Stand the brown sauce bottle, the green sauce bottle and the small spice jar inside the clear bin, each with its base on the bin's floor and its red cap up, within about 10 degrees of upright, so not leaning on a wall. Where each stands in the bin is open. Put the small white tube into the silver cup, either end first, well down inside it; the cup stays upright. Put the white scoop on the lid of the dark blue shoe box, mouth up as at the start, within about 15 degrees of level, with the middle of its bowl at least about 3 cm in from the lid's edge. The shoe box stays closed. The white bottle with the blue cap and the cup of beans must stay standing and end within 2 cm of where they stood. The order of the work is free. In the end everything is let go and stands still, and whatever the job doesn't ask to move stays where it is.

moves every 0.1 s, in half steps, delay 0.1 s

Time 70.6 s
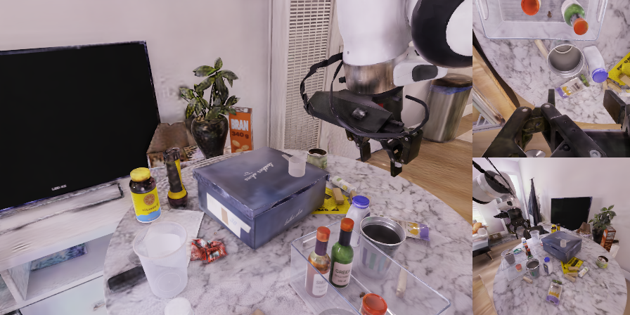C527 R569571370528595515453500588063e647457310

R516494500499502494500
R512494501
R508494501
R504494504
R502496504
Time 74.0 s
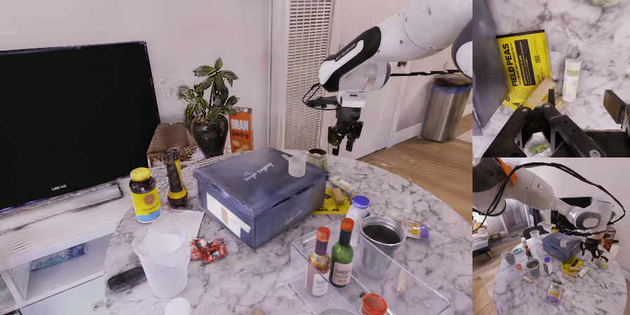C527 R587614473498600496586504552063e607508363

R497504526508506495500
R500506524508506495500
R502508522508506495500
R502510518506506495500
R499508512506504495500
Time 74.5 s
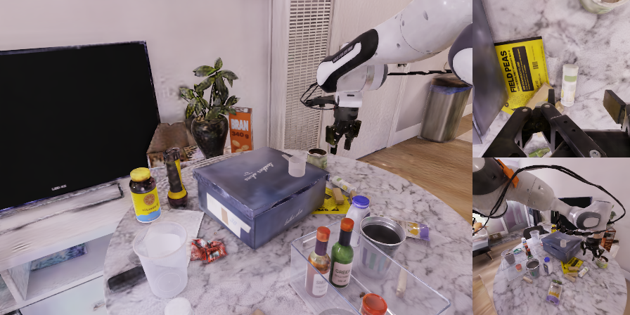C527 R587614475499600498587502550063e607510364

R499506506
hold
hold
R500496498
R502496498
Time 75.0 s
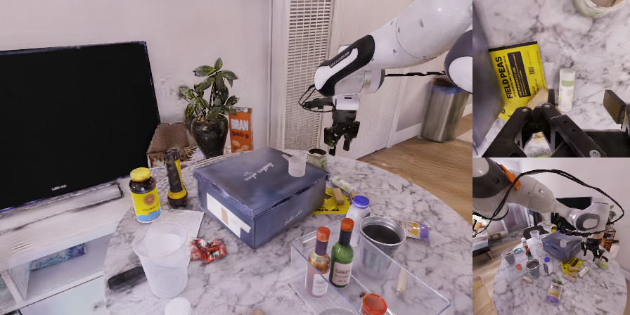C527 R587615476501600500587499549063e606512364

R502496498
R502498496
R500498496
R500498496
R500498496
R500498496
R500498496
R500498496
R500498496
R500498496
R500498496
R500498496
R500498496
R501522494498500502494
R501548494498502502494
R501570494
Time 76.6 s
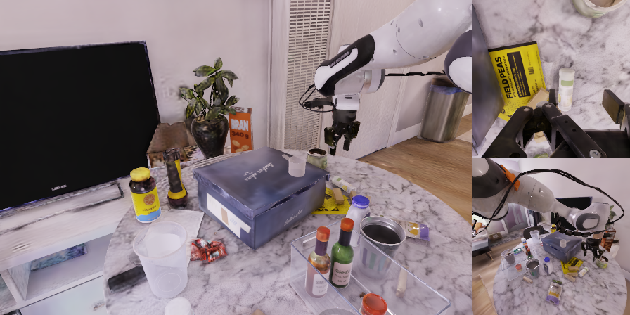C527 R587617476500600499588500548056e606512364

R504584500
R505592508502500500500
R507596511502500498500e487570515
R505596514e489576515
R506596518
